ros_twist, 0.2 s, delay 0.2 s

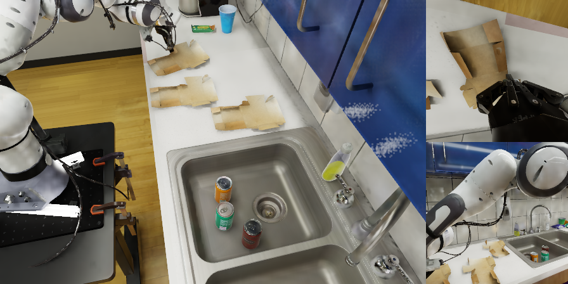R 482 642 40, 17 17 -97, -16 98 15, 2. Camera 407 -573 789, 14 62 -77, 97 -22 0

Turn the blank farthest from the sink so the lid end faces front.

twist: {linear: {x: 0.026, y: 0.012, z: 0.000}, angular: {x: 0.02, y: 0.00, z: -0.63}}
gripper: {position: 0.001}
